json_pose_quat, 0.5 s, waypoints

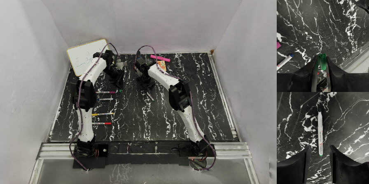R 386 -34 46, 13 8 -99, 56 -83 0, 36. L 373 136 108, -6 -51 -86, -37 -79 50, 13. Camera -170 0 954, 51 3 -86, 0 -100 -3
{"right": {"position": [0.386, -0.034, 0.046], "rotation": [0.021, -0.953, -0.293, -0.074], "gripper": 0.036}, "left": {"position": [0.373, 0.136, 0.108], "rotation": [0.268, 0.945, -0.188, 0.022], "gripper": 0.013}}

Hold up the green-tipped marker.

{"right": {"position": [0.388, -0.031, 0.012], "rotation": [0.020, -0.953, -0.292, -0.073]}, "left": {"rotation": [0.267, 0.945, -0.188, 0.022], "gripper": 0.000}}
